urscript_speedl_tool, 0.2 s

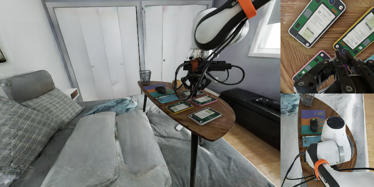R 259 249 493, 1 100 -1, -93 2 37, 18. Camera 327, -2 42 91, 100 5 0

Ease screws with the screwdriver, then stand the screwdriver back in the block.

speedl(in_tool([0.001, -0.001, 0.001, 0.01, 0.00, -0.96]), a=5)
rq_move(255)
